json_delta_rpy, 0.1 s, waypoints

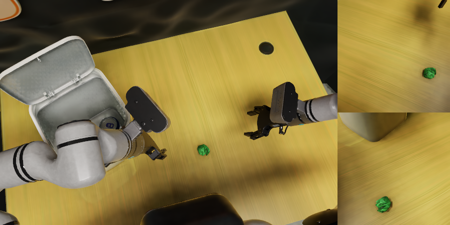R 297 -293 173, 23 44 -87, 89 -47 0, 63. L 287 7 294, 18 -33 -93, -91 -42 -3, 64. Camera 114 11 977, 33 -8 -94, -25 -97 0

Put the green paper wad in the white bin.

{"right": {"position": {"x": -0.8, "y": 0.2, "z": 0.8}, "rotation": {"roll": 0.0, "pitch": 0.0, "yaw": -0.1}, "grip": 0.99}, "left": {"position": {"x": -3.7, "y": -15.4, "z": -32.7}, "rotation": {"roll": -0.4, "pitch": 0.2, "yaw": -0.2}, "grip": 1.00}}
